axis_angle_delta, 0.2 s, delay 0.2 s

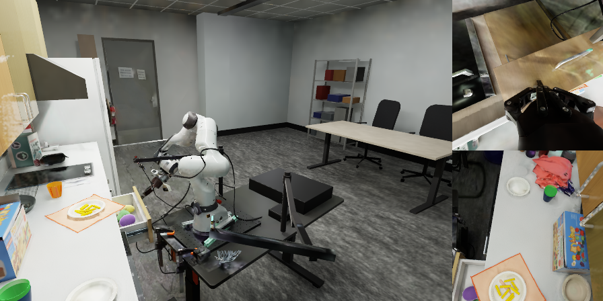R 134 -526 -83, 86 6 -50, 17 90 40, 0. Camera 701 971 716, -63 -72 -30, -75 66 0

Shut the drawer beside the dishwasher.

position: 3.1 -0.9 -0.2; rotation: -0.48 0.16 -0.86 1.8; gripper: 0.0
